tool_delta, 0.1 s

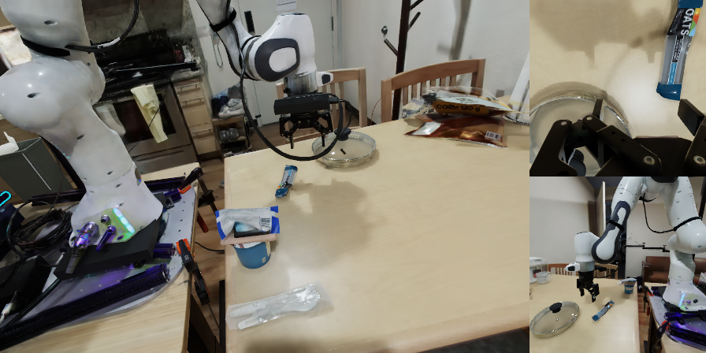R 65 383 712, 2 100 -1, -97 2 22, 88. Camera 475, -10 54 83, 98 17 0

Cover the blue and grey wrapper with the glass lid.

R464477493497499502501
